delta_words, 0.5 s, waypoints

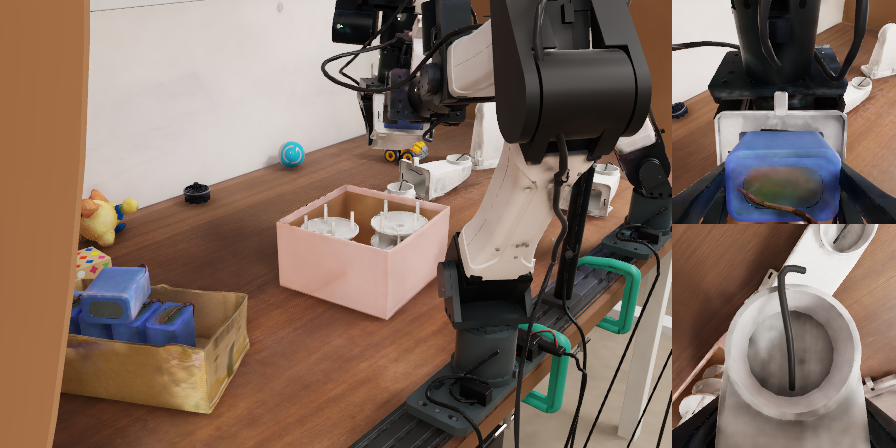R 83 307 1047, -8 100 -3, 99 8 14, 62. L 104 232 959, -16 35 92, 99 10 14, 57. Camera 480, 0 40 92, 100 1 0

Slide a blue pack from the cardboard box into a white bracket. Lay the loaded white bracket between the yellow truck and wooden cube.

R right 1 near 1 tipaway 0 close 41 L left 3 down 13 away 10 tipaway 1 close 42
